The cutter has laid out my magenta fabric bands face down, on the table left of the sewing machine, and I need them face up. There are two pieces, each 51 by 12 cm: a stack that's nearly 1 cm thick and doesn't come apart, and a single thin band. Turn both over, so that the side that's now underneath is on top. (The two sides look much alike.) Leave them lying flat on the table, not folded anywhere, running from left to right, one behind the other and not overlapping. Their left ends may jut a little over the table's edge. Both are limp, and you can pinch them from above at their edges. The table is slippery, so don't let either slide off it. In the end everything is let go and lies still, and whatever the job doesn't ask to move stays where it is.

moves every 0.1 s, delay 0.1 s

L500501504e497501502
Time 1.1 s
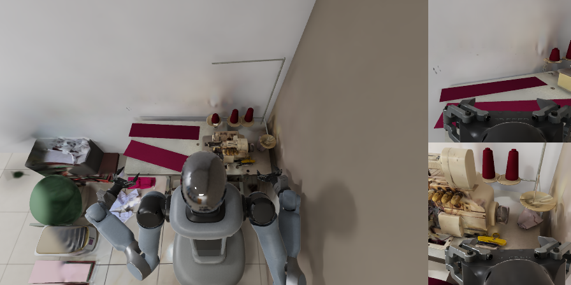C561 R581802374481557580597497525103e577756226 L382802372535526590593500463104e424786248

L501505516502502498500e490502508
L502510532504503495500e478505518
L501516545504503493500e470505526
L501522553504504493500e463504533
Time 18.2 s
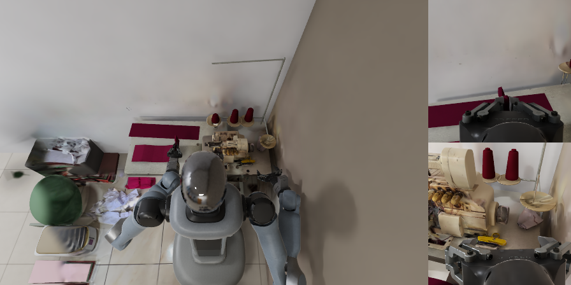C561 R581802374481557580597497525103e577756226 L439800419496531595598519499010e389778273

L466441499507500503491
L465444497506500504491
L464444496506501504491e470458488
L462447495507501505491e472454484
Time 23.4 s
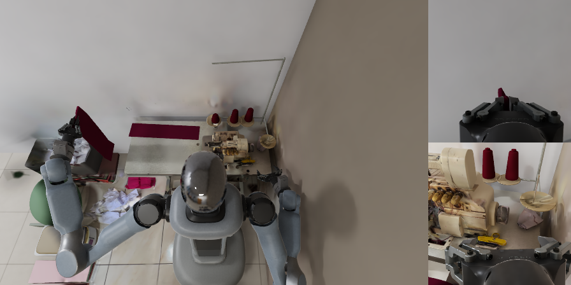C561 R581802374481557580597497525103e577756226 L337714405489515598590542504010e372739251

hold
hold
hold
hold
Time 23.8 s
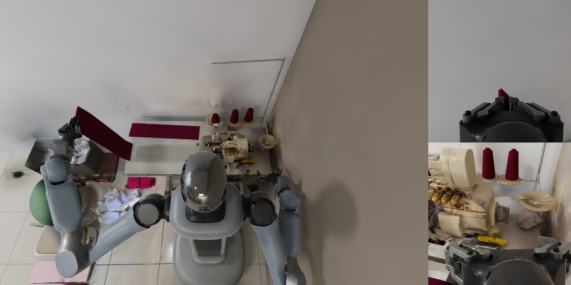C561 R581802374481557580597497525103e577756226 L337714405489515598590542504010e372739251

hold
hold
hold
hold
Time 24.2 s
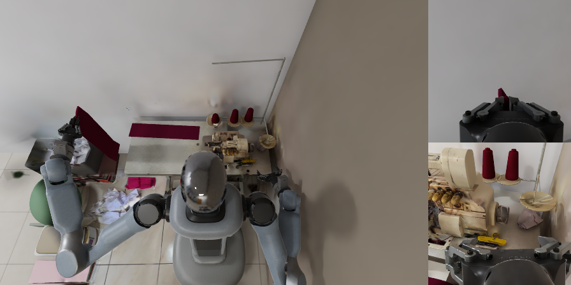C561 R581802374481557580597497525103e577756226 L337714405489515598590542504010e372739251

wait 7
L510511500
L521521501
L528529502500501499491
L520518502
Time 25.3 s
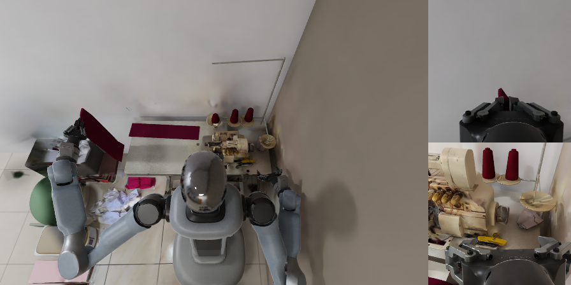C561 R581802374481557580597497525103e577756226 L343720405489514598591542504010e374741249

L519518502500501498491
L523521502500500497491
L529527502499501496491
L521517502
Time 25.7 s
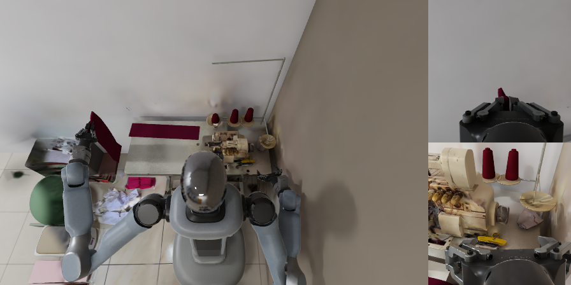C561 R581802374481557580597497525103e577756226 L352729406490515598592539504010e377743246

L521516502500501497491
L525519501500501496491
L532524501499501495491
L521514501500501497491
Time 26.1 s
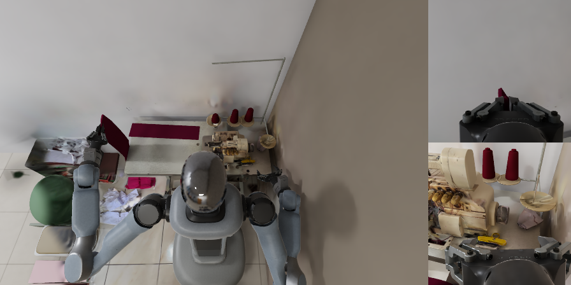C561 R581802374481557580597497525103e577756226 L360736407490515598594535504010e378745245

L523515501499501496491
L526518502499500495491
L534523502499502495491
L522514501500502497491
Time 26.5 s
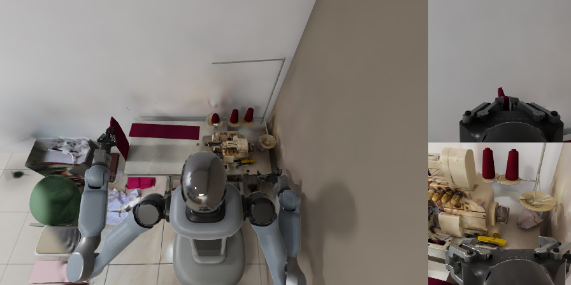C561 R581802374481557580597497525103e577756226 L371743408493516598596529502010e379746245

L521514501499501497491
L526518503499500496491
L534522503499501494491
L524514502500501496491
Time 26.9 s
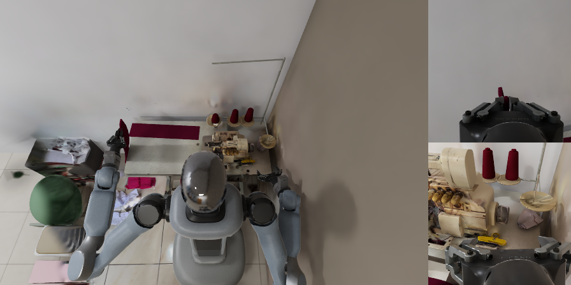C561 R581802374481557580597497525103e577756226 L380750410493517598597524502010e379747245

L523513503499502497491
L527517504499501496491
L533521504499501495491
L524514502499502496491
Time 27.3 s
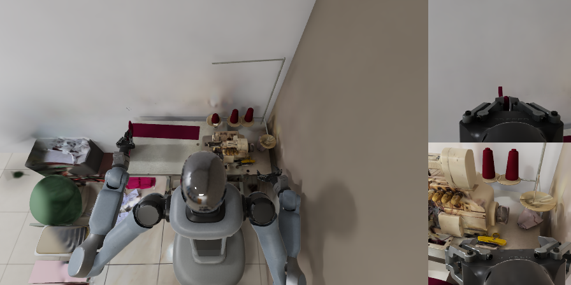C561 R581802374481557580597497525103e577756226 L390757411496519598598518501010e378748248

L522514503499502496491
L526519505498501496491
L532524505498501495491
L522514503499501496491
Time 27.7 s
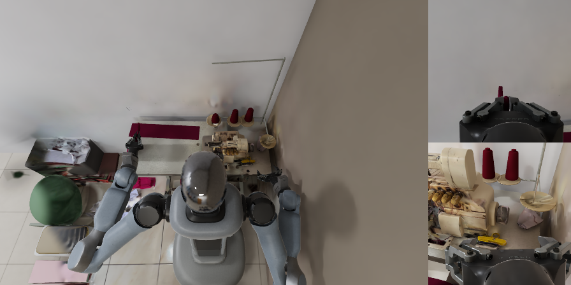C561 R581802374481557580597497525103e577756226 L400764413497520598599512500010e376749252

L521516502498501497491
L526520504498501497491
L532524504498501496491e498513517
L520515503e501512511
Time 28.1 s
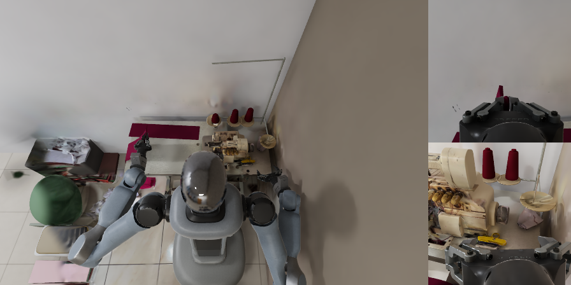C561 R581802374481557580597497525103e577756226 L408771415498522597600508500010e374752257

L519516503499501498491
L523521504498501499491
L529526504497501498491
L519516503
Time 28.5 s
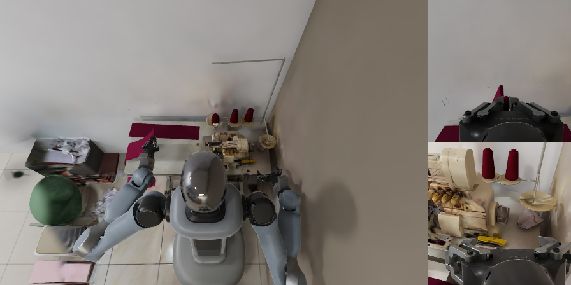C561 R581802374481557580597497525103e577756226 L418779417500524597600505499010e375758264

L519517502
L524522503499500501491
L530527502497500500491
L519517502
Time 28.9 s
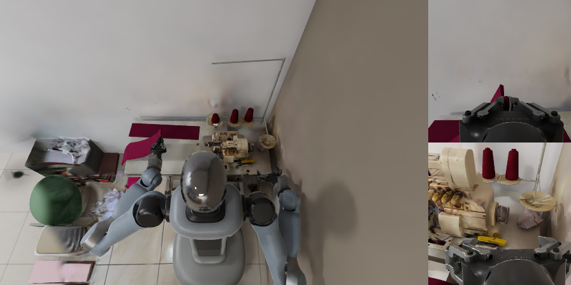C561 R581802374481557580597497525103e577756226 L427786418499526597600506499010e378766269

L519518501
L523523502499500500491
L529529501497501499491
L518519501
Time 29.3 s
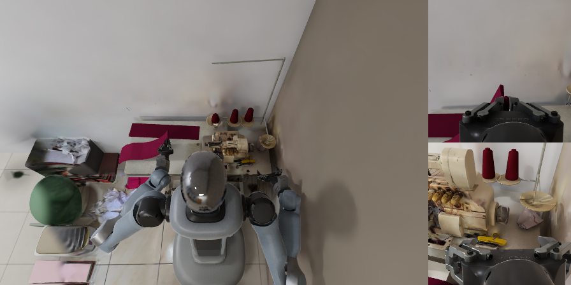C561 R581802374481557580597497525103e577756226 L435793419500527596600505499010e383772272

L518520500
L522525500
L528530499498500500491
L517520500
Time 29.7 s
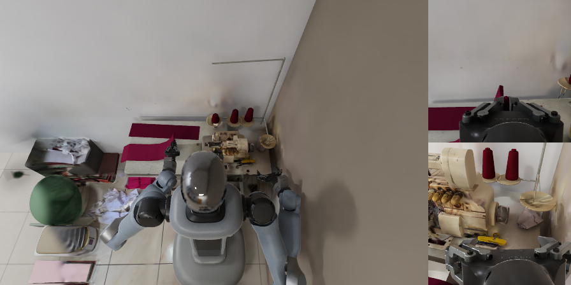C561 R581802374481557580597497525103e577756226 L443802420499528596600506499010e389779274

L518521499
L521526499
L527532498498501499491
L517522499
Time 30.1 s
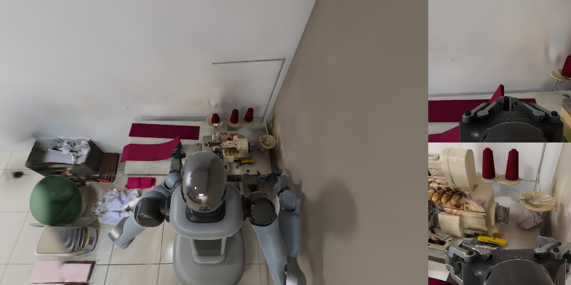C561 R581802374481557580597497525103e577756226 L452811420500529596600505499010e396785276

L517521499
L522525498
L526530497
L518522498
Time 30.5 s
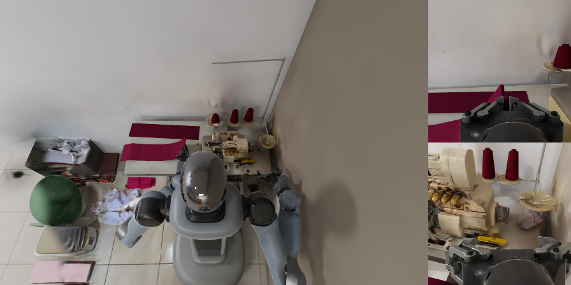C561 R581802374481557580597497525103e577756226 L459819420500528596600505499010e402789277

L514518498
L514517498
L515517498
L512514498
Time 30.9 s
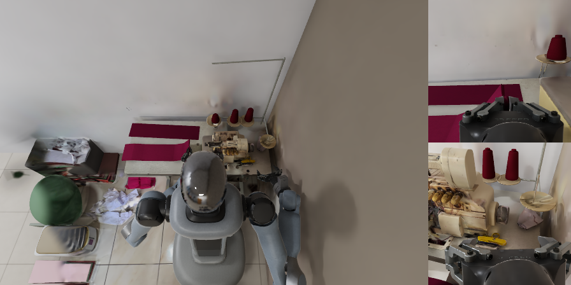C561 R581802374481557580597497525103e577756226 L464825420500529596600505499010e407791279

L509511498
L508510498
L507509498
L507508498
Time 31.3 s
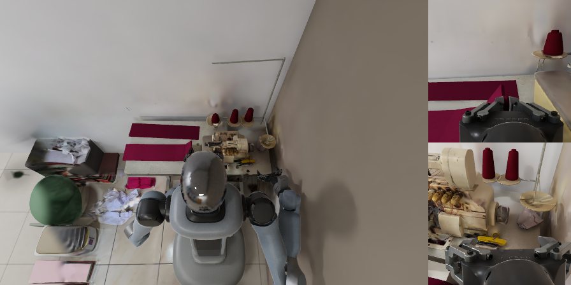C561 R581802374481557580597497525103e577756226 L466827420500529596600505499010e409793279

L507508498
L508508498
L506507498
L504504499
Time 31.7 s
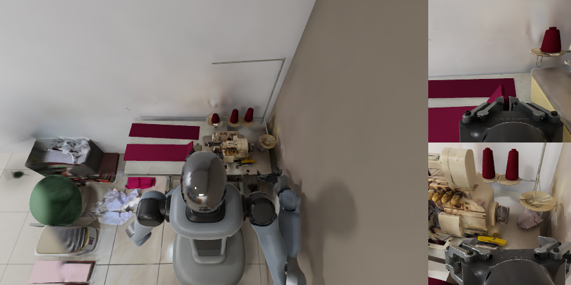C561 R581802374481557580597497525103e577756226 L468829420500529596600505499010e410793279

L503503499
L503503498
L503503498
L503503498
L502503498
L501502499
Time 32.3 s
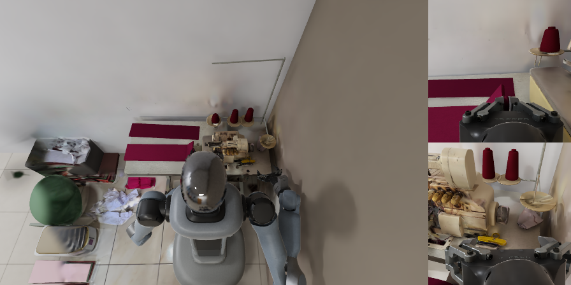C561 R581802374481557580597497525103e577756226 L469830420500529596600505499010e411793280

hold
hold
L500498499499500501514
L499494499499500501511
L495474500500500500508
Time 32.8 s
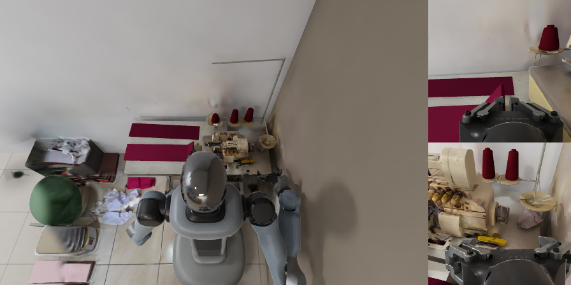C561 R581802374481557580597497525103e577756226 L469829420500530595600506498018e410793279

L491456500
L482444500502499493500
L475444497502499487500
L468445495501500487500
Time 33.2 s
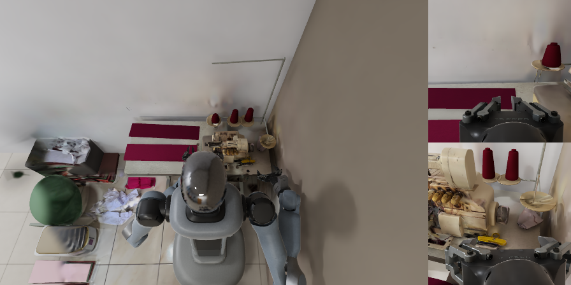C561 R581802374481557580597497525103e577756226 L461810418503531595600495499019e403788275

L467445495501500487500
L467444495502500487500
L468446494501500487500
L467446494501500487500
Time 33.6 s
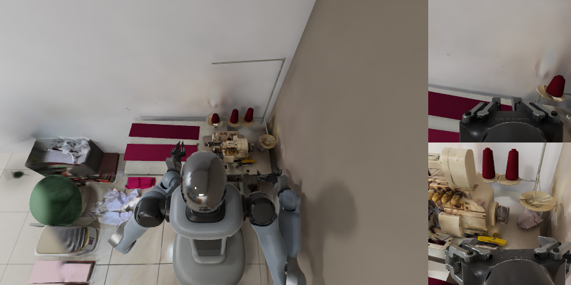C561 R581802374481557580597497525103e577756226 L449793416508530595597478499019e394781268

L467445494502500487500
L480466496502499494500e495490487
L494486499e502500495
L501498499
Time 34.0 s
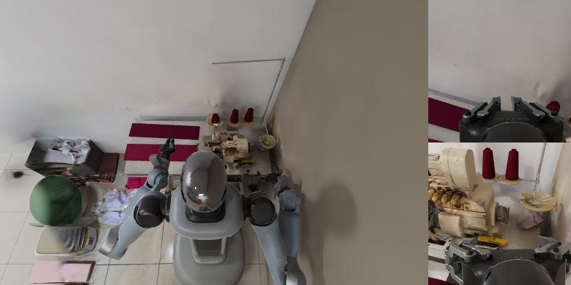C561 R581802374481557580597497525103e577756226 L441780414511528595595467499019e390776263

L500498500
L500498500
L500498500
L500498500
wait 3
L500501502e499500501
L499508506499501500500e498501505
L498517513499502500500e497502510
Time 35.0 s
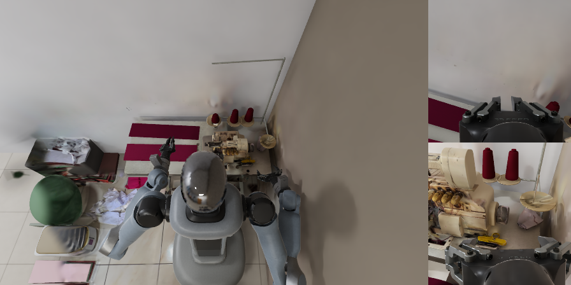C561 R581802374481557580597497525103e577756226 L441781416512527595594467498019e390776265

L496527519498502501500e496503515
L493535524497503502500e495503519
L490541529497503502500e494503523
L485546533497502502500e493503527
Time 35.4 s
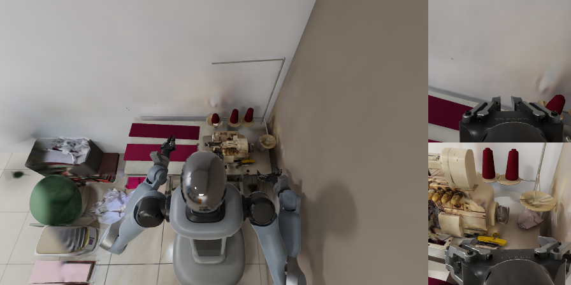C561 R581802374481557580597497525103e577756226 L439794426516530594595469494019e388777273

L481550535497503503500e493502529
L474552537497502504500e492500531
L466553538497501504500e492498534
L459551539497502505500e491496535
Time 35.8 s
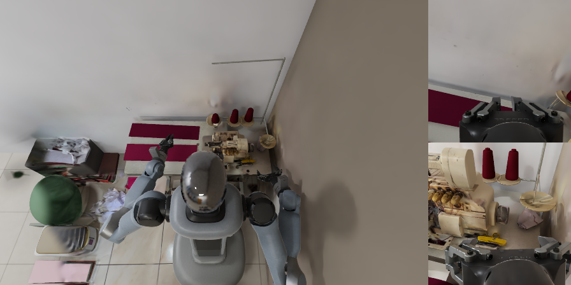C561 R581802374481557580597497525103e577756226 L431811438518533593595472491019e385778284

L450549538497501506500e491494535
L442544536497499506500e492492535
L437540533497499506500e492491534
L430532531497499507500e492489533
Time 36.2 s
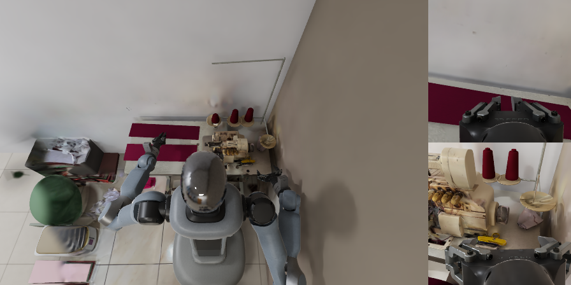C561 R581802374481557580597497525103e577756226 L408829454518538591597480490019e381774299

L423526527498497507500e492487531
L420518523499497507500e492485529
L421514517498497507500e493485526
L421506514498496506500e493485523
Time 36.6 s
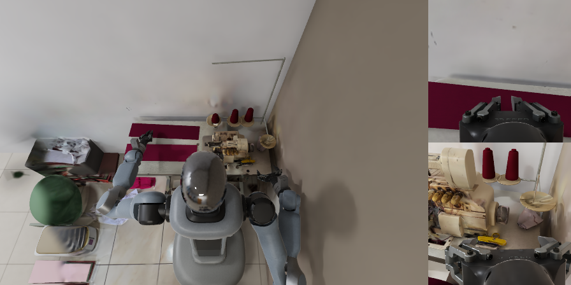C561 R581802374481557580597497525103e577756226 L382835461513541590599487492019e378770309

L426501509499496506500e494486520
L432498505500496506500e495486517
L441497502499496505500e495488514
L452495500499496503500e496490511
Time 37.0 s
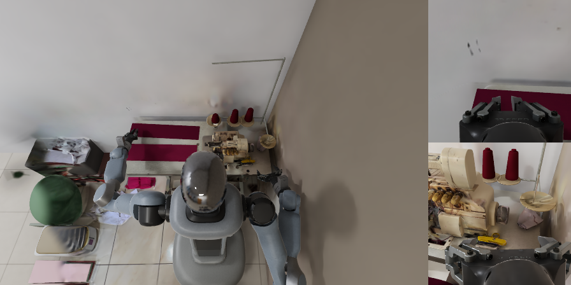C561 R581802374481557580597497525103e577756226 L356835463506542590600495496019e376764316

L464494499500497502500e497492508
L478497499e499496505
L490499500e500499503
L496500500
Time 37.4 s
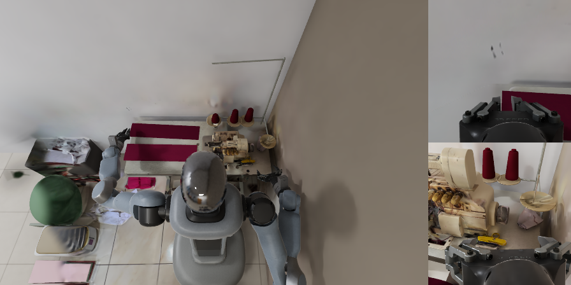C561 R581802374481557580597497525103e577756226 L346834463503543590600497499019e375762318

hold
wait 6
L501508506500500500508
L501515510500500500508
L501517510500500500506
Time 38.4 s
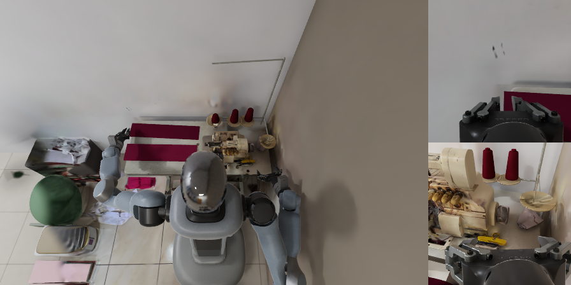C561 R581802374481557580597497525103e577756226 L348837466504542591600496498026e377764322

L496510504
L495508503
L498509504
L501510505
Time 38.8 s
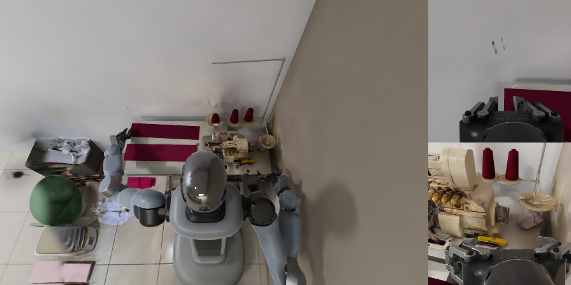C561 R581802374481557580597497525103e577756226 L347840468503542591600497498027e382765328

L498508503
L497507502
L498507503
L499507503
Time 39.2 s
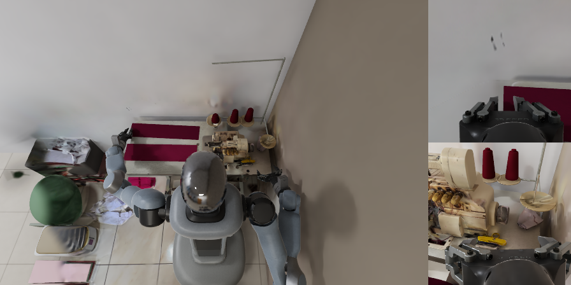C561 R581802374481557580597497525103e577756226 L347843470503542591600497498027e385766333

L498506502
L497504500
L498502499
hold
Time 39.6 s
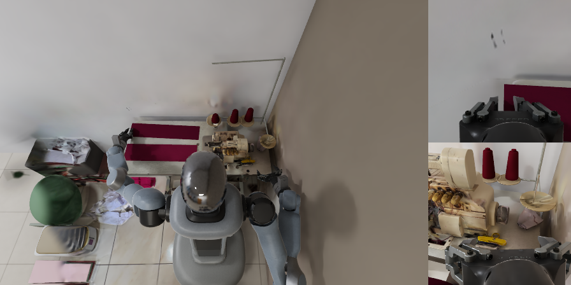C561 R581802374481557580597497525103e577756226 L347844470503542591600497498027e387766336

hold
L500500500499500500473
L500500500499500500473
L500501499500500500483
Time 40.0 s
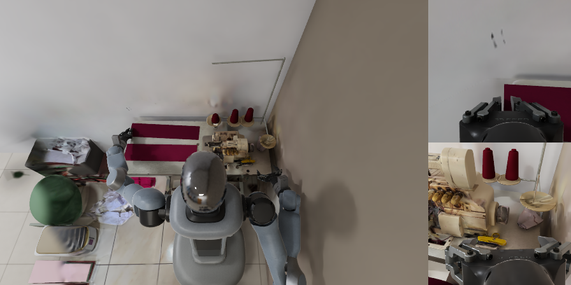C561 R581802374481557580597497525103e577756226 L347844470503542591600497498009e387766336

L500501499500500500491
L500501499500500500491
L500500500500500500491
L498476500500500501491
